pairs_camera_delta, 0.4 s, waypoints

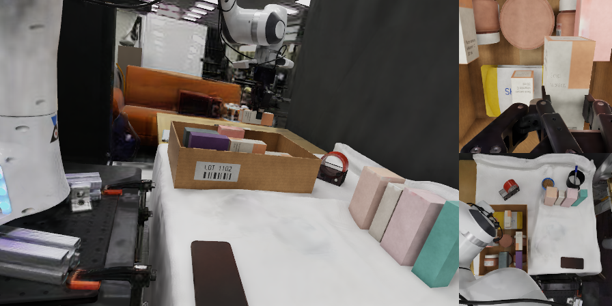R 97 -135 942, -16 95 28, -27 -31 91, 35. Camera 347, 19 -93 -31

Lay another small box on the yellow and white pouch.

position x=+64 y=+80 z=+58 rotation rx=+1.8 ry=-1.1 rz=+0.9 grip=-35
